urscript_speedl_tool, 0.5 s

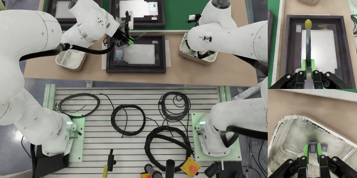R 317 946 528, 0 100 0, 98 0 18, 15. L -16 884 536, 60 80 -1, -1 0 -100, 8. Camera 973, 0 95 31, 100 0 0

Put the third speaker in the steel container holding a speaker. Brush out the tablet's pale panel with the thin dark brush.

speedl(in_tool([0.000, 0.000, -0.001, 0.00, 0.00, 0.00]), a=5) # right
rq_move(166) # right
speedl(in_tool([-0.005, -0.001, 0.004, 0.00, 0.00, 0.00]), a=5) # left
rq_move(255) # left
